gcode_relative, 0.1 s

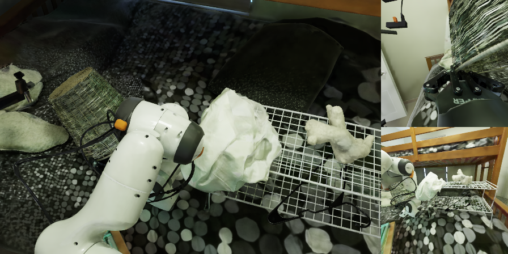R 507 -121 120, 82 55 16, 58 -79 -20, 11. Camera -340 -49 1144, 58 -34 -74, -50 -87 0

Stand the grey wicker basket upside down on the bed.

G91 G1 X-1.4 Y1.3 Z-0.8 A0.1 B0.1 C0.2 S0.1
